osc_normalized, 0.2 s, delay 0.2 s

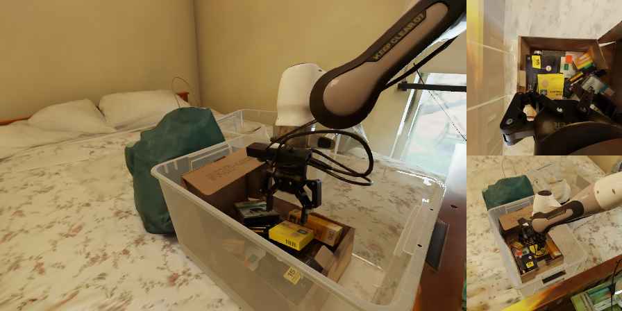R 409 405 76, -18 24 -95, 98 14 -15, 88. Camera 168 783 441, 68 -60 -42, -66 -75 -1

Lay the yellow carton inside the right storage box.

[-0.010, -0.017, -0.049, 0.017, 0.008, 0.013, -1.00]
